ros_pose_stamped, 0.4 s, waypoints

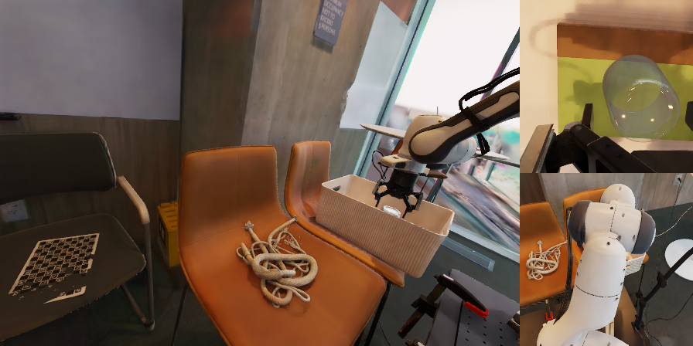R 563 -280 65, -4 1 -100, -98 -18 4, 84. Camera 387 553 410, 68 -62 -38, -61 -77 17
pose: {position: {x: 0.5629, y: -0.2798, z: 0.0653}, orientation: {x: 0.768, y: -0.640, z: -0.019, w: 0.011}}
gripper: {position: 0.0844}

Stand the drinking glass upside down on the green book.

pose: {position: {x: 0.5602, y: -0.2791, z: 0.1680}, orientation: {x: 0.768, y: -0.640, z: -0.018, w: 0.009}}
gripper: {position: 0.0841}
